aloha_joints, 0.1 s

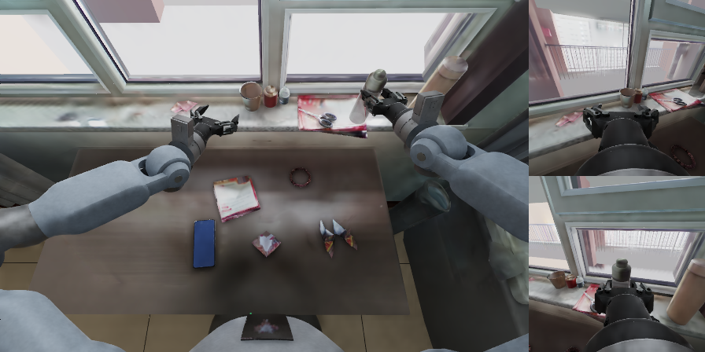R joints -116 -27 73 100 108 -2 17, 696 -306 331, 90 18 -38, 20 -98 0, 48. L joints 143 36 -98 -105 -101 2 -30, 676 130 270, 87 -32 -38, -34 -94 0, 103. Camera 150 0 906, 43 1 -91, 0 -100 -1
[2.489, 0.631, -1.713, -1.840, -1.757, 0.031, -0.519, 1.00, -2.022, -0.463, 1.271, 1.743, 1.886, -0.041, 0.293, 0.47]

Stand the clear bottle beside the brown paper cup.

[2.482, 0.607, -1.709, -1.850, -1.750, 0.037, -0.502, 1.00, -2.011, -0.483, 1.284, 1.805, 1.901, -0.040, 0.347, 0.04]
